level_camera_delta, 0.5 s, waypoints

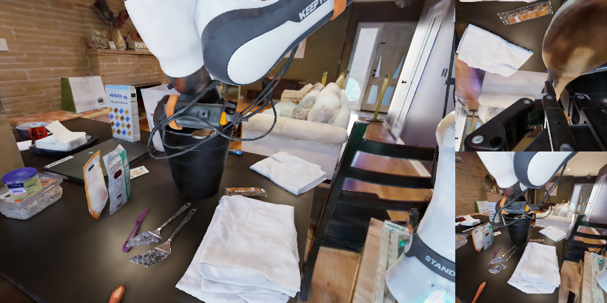R -20 165 551, 25 72 64, -95 5 31, 14. Camera 487, 2 40 92, 100 -4 0

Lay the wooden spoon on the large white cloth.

R570687430508527503486
